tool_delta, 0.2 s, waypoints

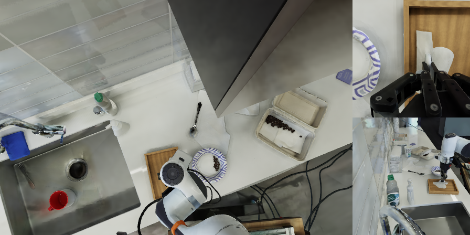R -15 1241 -24, 0 100 0, -97 0 -22, 9. Camera 1285, 0 99 17, 100 0 0

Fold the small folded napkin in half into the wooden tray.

R501500498500500501492
